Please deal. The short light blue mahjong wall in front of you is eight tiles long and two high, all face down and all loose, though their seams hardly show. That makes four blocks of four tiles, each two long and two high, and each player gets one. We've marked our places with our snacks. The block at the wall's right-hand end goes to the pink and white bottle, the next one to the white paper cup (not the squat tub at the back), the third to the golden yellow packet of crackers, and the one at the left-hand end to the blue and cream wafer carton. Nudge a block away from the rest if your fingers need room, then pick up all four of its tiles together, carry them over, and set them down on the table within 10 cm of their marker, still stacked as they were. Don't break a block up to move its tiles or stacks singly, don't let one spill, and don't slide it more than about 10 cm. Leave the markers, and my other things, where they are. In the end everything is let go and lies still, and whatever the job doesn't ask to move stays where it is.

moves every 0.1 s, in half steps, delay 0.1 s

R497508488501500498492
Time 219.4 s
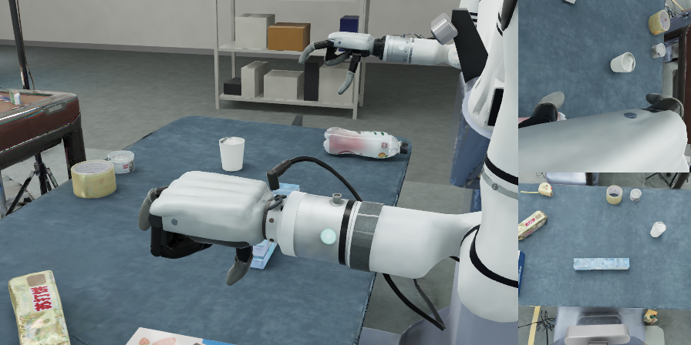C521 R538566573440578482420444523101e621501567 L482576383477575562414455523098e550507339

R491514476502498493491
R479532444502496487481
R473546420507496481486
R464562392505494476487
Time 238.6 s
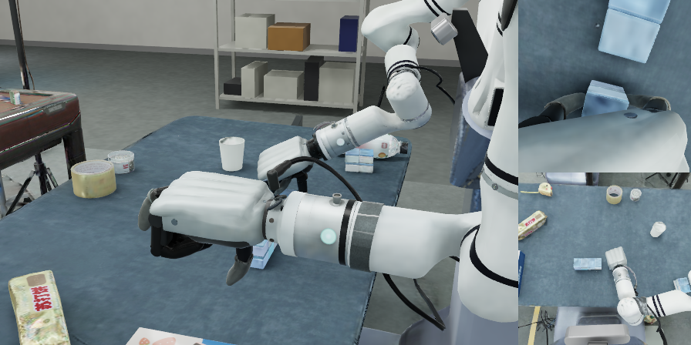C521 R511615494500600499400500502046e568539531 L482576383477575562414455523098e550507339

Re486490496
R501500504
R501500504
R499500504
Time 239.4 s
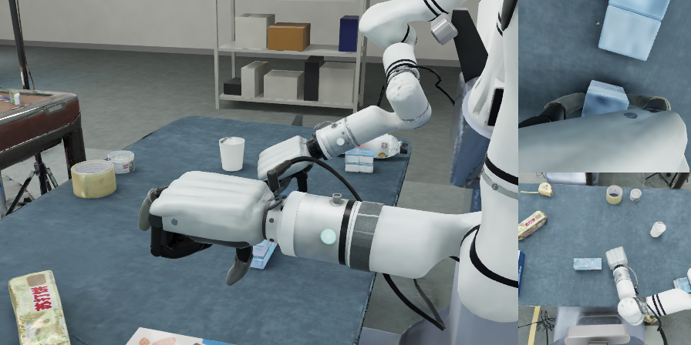C521 R511615494500600499400500502046e567537531 L482576383477575562414455523098e550507339

R501498502500500500523
R501498502500500500523
R500484500500500500513
R499472498500500500505
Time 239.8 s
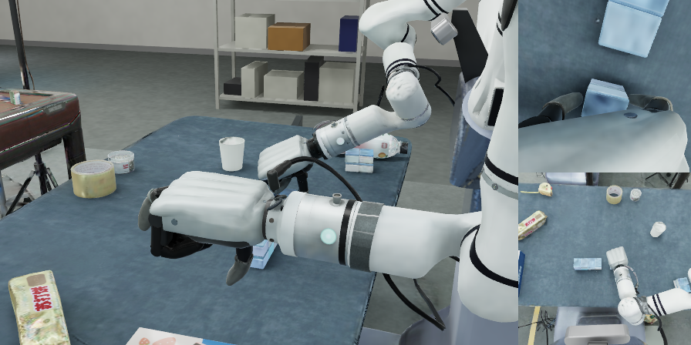C521 R511615495500600500400500502057e567537532 L482576383477575562414455523098e550507339

R495448497501498502500
R498432499501494502500e476460517
R498444499501482504506e479452529
R499466502504472505506
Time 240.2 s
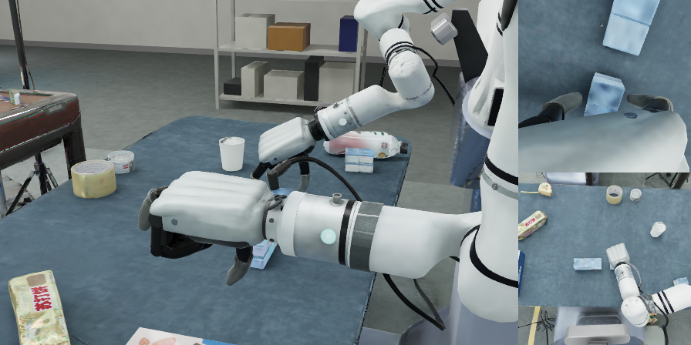C521 R511605495500600501400500499058e564531535 L482576383477575562414455523098e550507339

R502488501507460504516
R501496504508450506515
R504500505510446505517
R504502507510446507512
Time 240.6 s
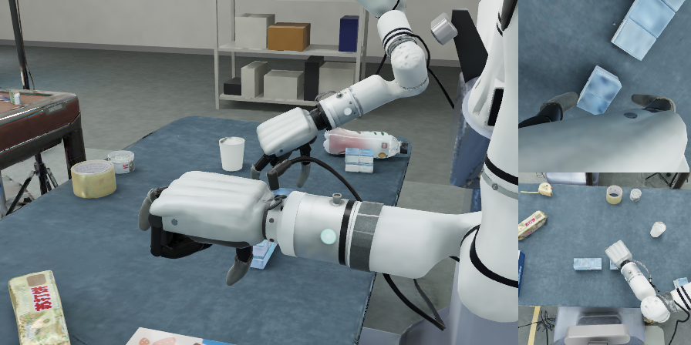C521 R511602495495600504405496469071e564521544 L482576383477575562414455523098e550507339

R504502505510444507508
R505502509512444507505
R504502507512444507500
R504502507512444507500
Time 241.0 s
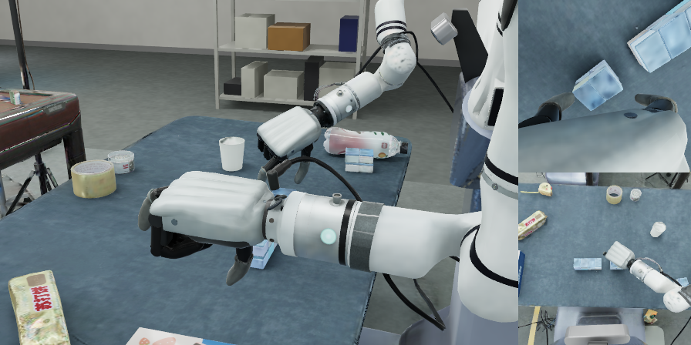C521 R511602496487599507424494436078e566510551 L482576383477575562414455523098e550507339

R505502509515444508500
R503502510515444510500
R502502508513450509500
R500500506510454507500
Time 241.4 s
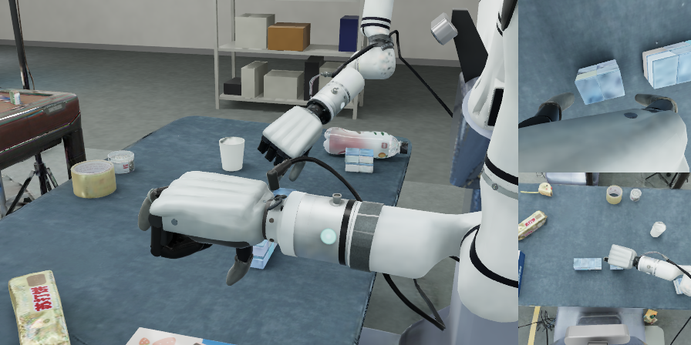C521 R512602497480598507452497412078e565503551 L482576383477575562414455523098e550507339

R501498502508468506500
R502500499506478505500
R505502496501490502500
hold
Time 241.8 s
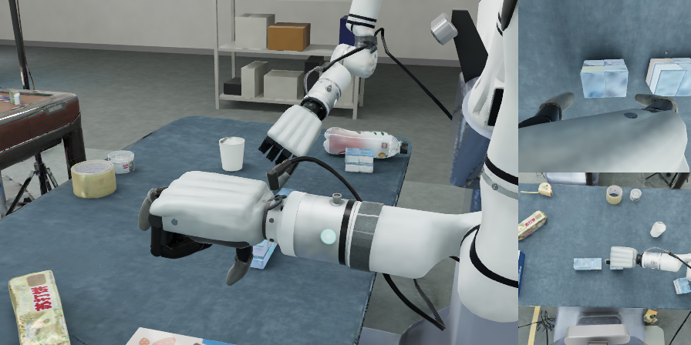C521 R512602498475597507470500404078e561501548 L482576383477575562414455523098e550507339

R505502494
R503502495
R503502495
hold
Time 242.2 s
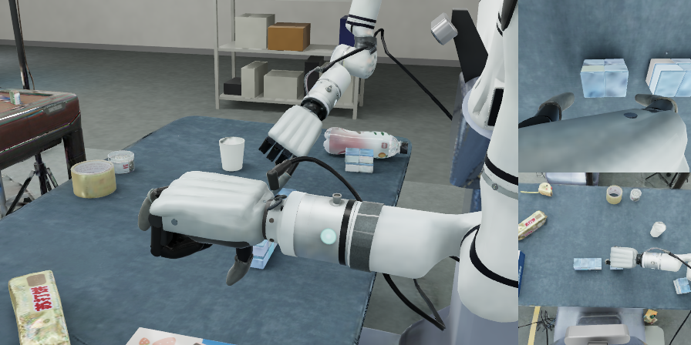C521 R512602498475596507471500404078e561502548 L482576383477575562414455523098e550507339

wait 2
R500512500499498498500
R501524502
R502546501502496499500
R502564501
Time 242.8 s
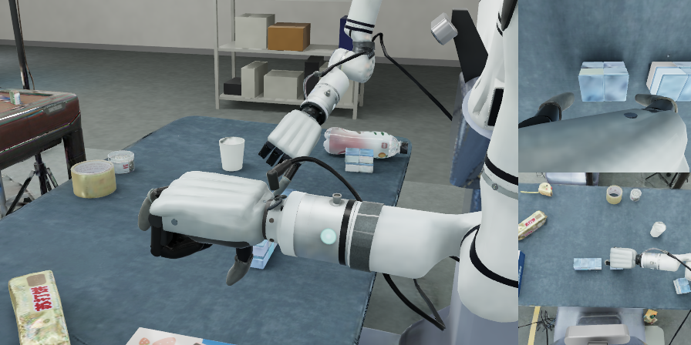C521 R512606498475597507472500404078e561505547 L482576383477575562414455523098e550507339

R504556501
R502538501
R500518500
R502510499
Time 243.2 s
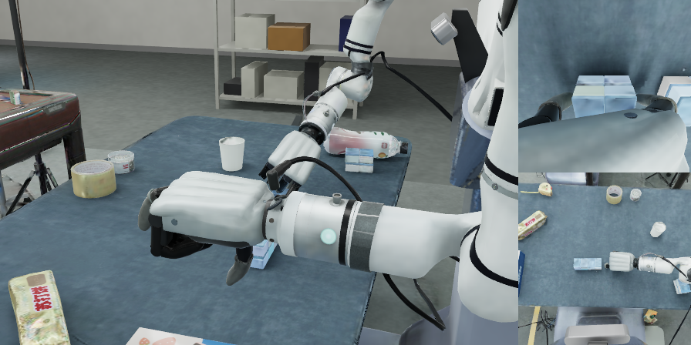C521 R512615498475597507473500404078e561514545 L482576383477575562414455523098e550507339

R502504499500498500469
R501502502500498500469
R501500502501498502486
R500500500501500502492
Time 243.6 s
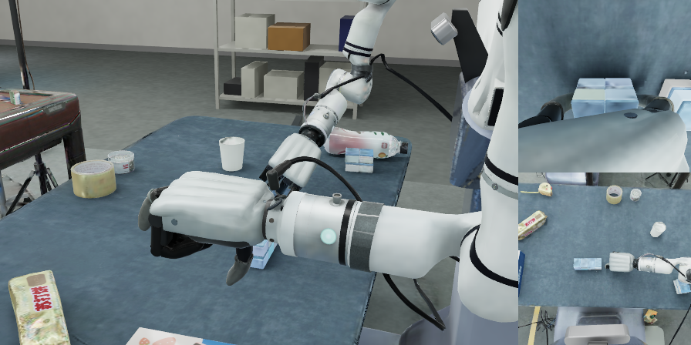C521 R512616498475597507474500403064e561515544 L482576383477575562414455523098e550507339

R500486500500500500492
R500474500500500500492
R495446504
R494426502
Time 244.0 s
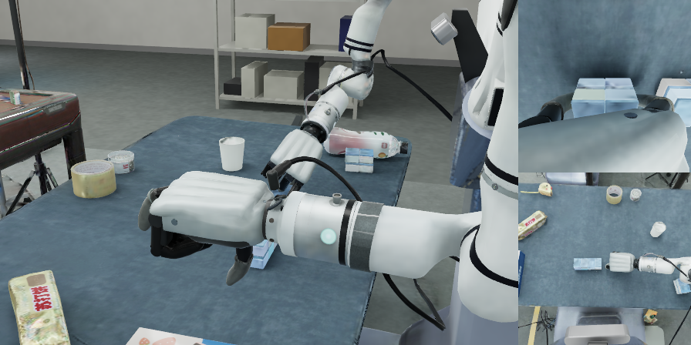C521 R513613498476597507474500403064e561512545 L482576383477575562414455523098e550507339

R490434503
R492454502
R496478501
R496490501
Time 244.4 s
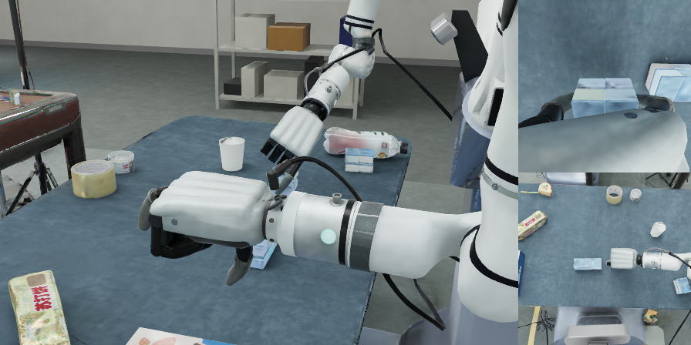C521 R513602498476597507474500403064e560502547 L482576383477575562414455523098e550507339

R496496501
R494496502
R494496502
R496496501
R496496499
hold
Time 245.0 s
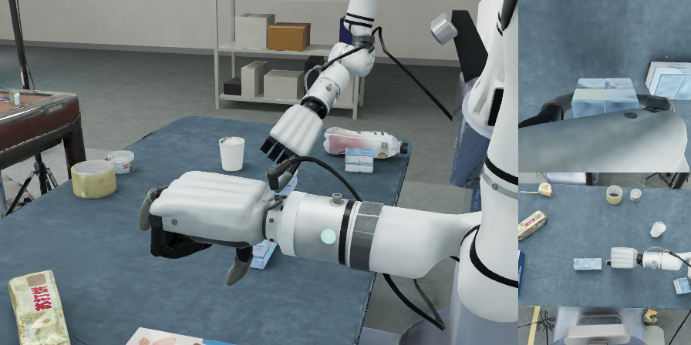C521 R513602498475597507474500403064e560501547 L482576383477575562414455523098e550507339

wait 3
R496500514500504500490 L503506512498502499494
R491500526500508500490 L505510526493504498494
R481502562500518500490 L514524561488508495482
R473502587499524498490 L521536586484512494485
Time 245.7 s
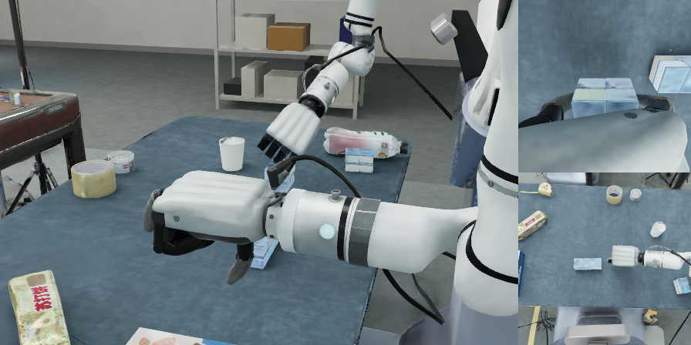C521 R511601501475597507470499405064e561501548 L483578387479578558414456527090e549507339

R465504616502532499490 L529546614481518491488
R461502624502534501490 L533550626476518490494
R461508630502536499490 L535552636476518488500
R460510628500536500490 L533552636478518488500
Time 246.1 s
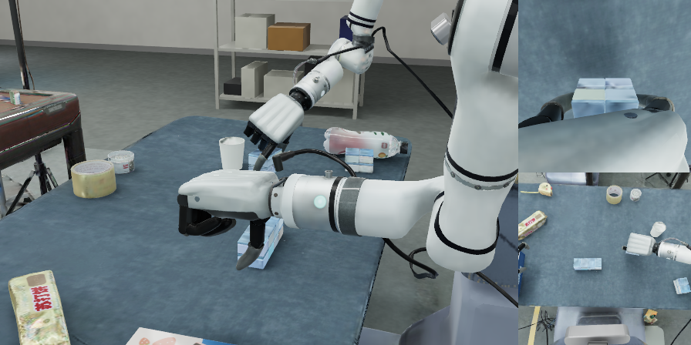C521 R503602524478597513450500414064e565503552 L488588408488589544417467544073e543513344

R469528607500530500490 L533550636478520488500
R477546586502524499490 L535550636478520488500
R488558551502514499490 L535542636478518490500
R494562529502508499490 L535536636476518490500
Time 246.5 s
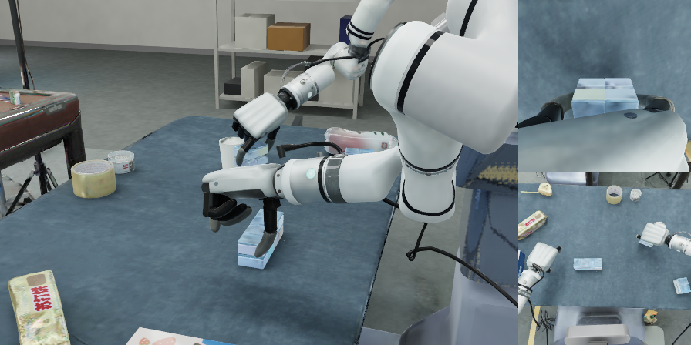C521 R496607544480597517433499426064e568512552 L494598434499597525422483560073e533524358

R502550508 L531520622480516489500
R504532501 L526510605483514490500
R504516499 L516502570486508496500
R504512499 L512500547493504496500
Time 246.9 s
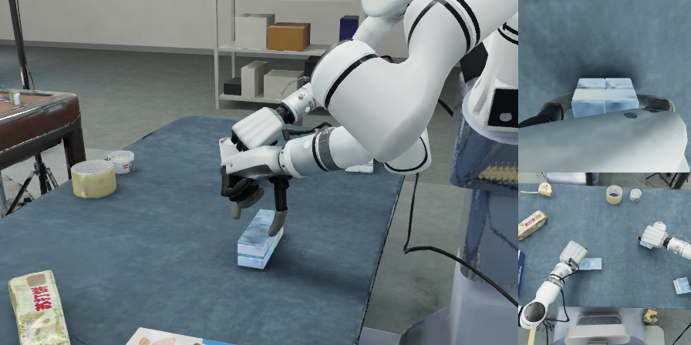C521 R495615547481596518431500427064e570523549 L500602456506599510429498570073e524531377

R504508499 L503500518
R504506499 L500498506
R504504499
R504504499
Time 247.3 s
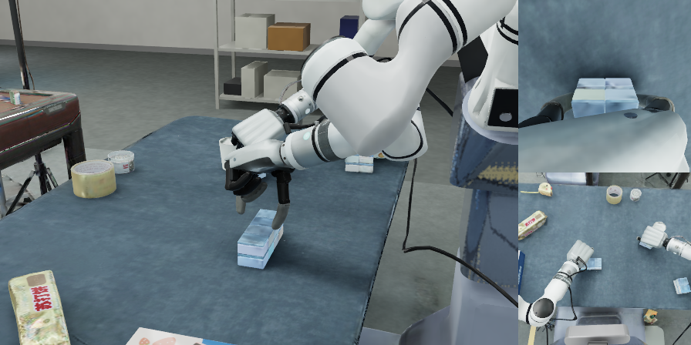C521 R496616547481596518432500427064e571524549 L501602460508599508430500571073e523531382

R502504501
R502504501
hold
hold
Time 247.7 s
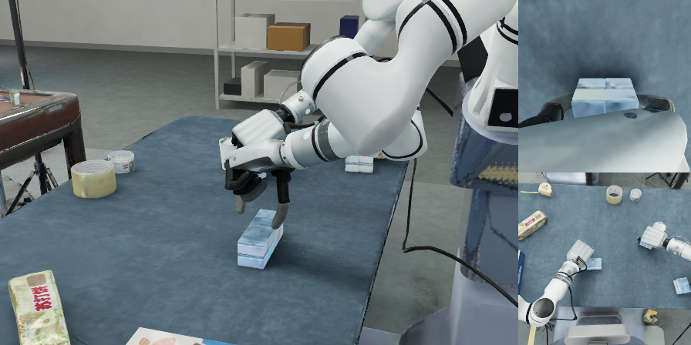C521 R496616547481596518432500427064e571524549 L501602460508599508430500571073e523531383

hold
R502500499500500500526 L500512500502492499500
R502500499500500500526 L499522498503484497500
R500486500499500498515 L499544496505474494500
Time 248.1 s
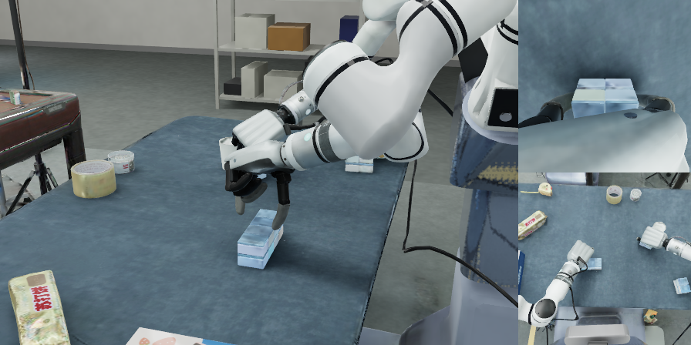C521 R496616546481597518432500427071e571523549 L501604460508599509427500569073e524533384

R499470502500500500505 L499558496507466494500
R495438504 L501550498505474496500
R497416503 L499534498504484499500
R491402505 L497518497502492499500
